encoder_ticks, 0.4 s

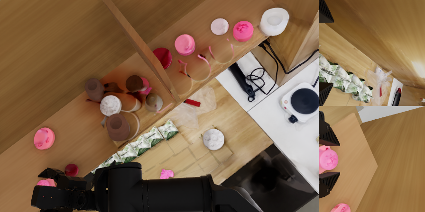R joints -115 -3 77 -97 -119 35 -9, 232 359 491, -6 89 -46, 100 6 -1, 54. L joints 30 17 37 -150 15 63 -37, 375 333 129, 78 -24 -57, -29 -96 0, 108. Camera 319 -164 1309, 22 24 -94, 16 -96 -21
737,2019,2919,939,691,2443,1949,54,2384,2244,2472,339,2222,2766,1624,108

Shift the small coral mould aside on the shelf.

705,2019,2924,959,666,2445,1966,23,2384,2244,2472,339,2222,2766,1624,108
